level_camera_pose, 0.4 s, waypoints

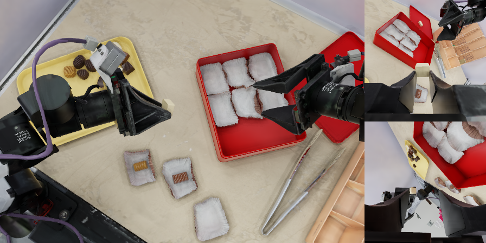R 158 569 203, -59 67 46, 35 72 -60, 60. L -42 567 181, 92 21 34, 39 -64 -66, 27. Camera 751, 0 96 27, 100 0 0
R539642301441567546535572440060 L490642295592521534539436434027

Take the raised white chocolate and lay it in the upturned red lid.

R527635296427550546514577437061 L500631292594489533519436426021
